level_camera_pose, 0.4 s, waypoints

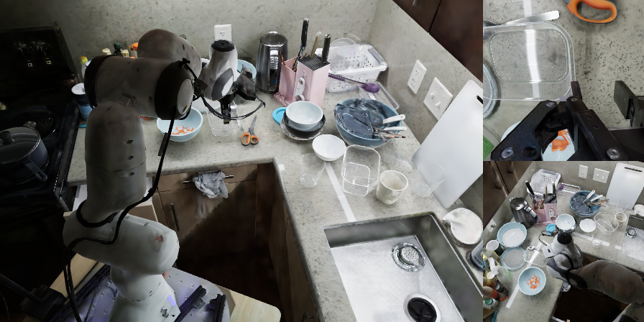R -59 866 1035, 0 98 21, 12 21 -97, 40. Camera 1015, 0 73 68, 100 0 0
R485716509500598521512521403040

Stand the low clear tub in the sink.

R487718513495597522519522404040
